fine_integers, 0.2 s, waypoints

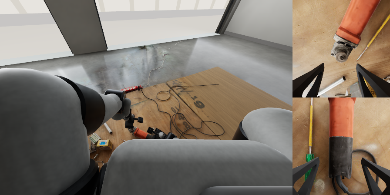R 364 -10 81, 20 46 -86, 91 -41 -1, 89. L 455 183 139, 1 0 -100, -100 2 -1, 67. Base. Camera 60 58 913, 69 -1 -73, 0 -100 2
36357,-1012,8106,-23365,-15054,-6332,8946,45463,18261,13942,-21988,22339,-2,6712,0,0,0

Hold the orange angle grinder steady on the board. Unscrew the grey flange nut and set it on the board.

36284,-923,7134,-23623,-15178,-5939,8928,45492,18155,13234,-20450,23696,-57,6852,-10,-3,0
